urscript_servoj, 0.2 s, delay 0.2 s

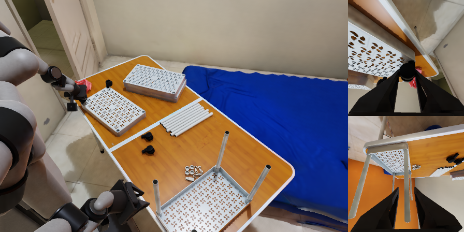R joints -60 110 -123 -145 -123 15 -36, 218 -228 198, 69 -5 -72, 8 100 1, 36. L joints -18 105 -63 -117 -52 10 -25, 242 490 68, 26 32 -91, -81 58 -3, 36. Camera 134 -507 860, 40 56 -73, 82 -58 0
servoj([-1.0436, 1.9174, -2.1400, -2.5345, -2.1534, 0.2553, -0.6254]) # right
rq_move(154) # right
servoj([-0.3199, 1.8258, -1.1044, -2.0421, -0.9159, 0.1709, -0.4442]) # left
rq_move(153) # left

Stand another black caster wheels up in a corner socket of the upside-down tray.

rq_move(152) # right
servoj([-0.3160, 1.8231, -1.1029, -2.0388, -0.9169, 0.1736, -0.4537]) # left
rq_move(255) # left
